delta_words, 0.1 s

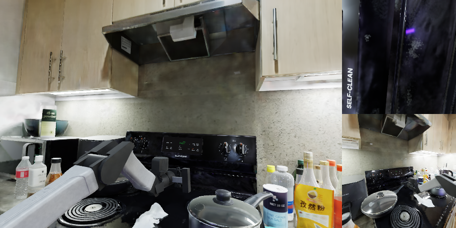R 4 221 878, 47 4 88, 6 100 -7, 14. Camera 317, 0 -8 100, 100 -3 0

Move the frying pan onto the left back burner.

R left 21 down 21 away 7 tipnear 2 ccw 1 tipright 8 close 14
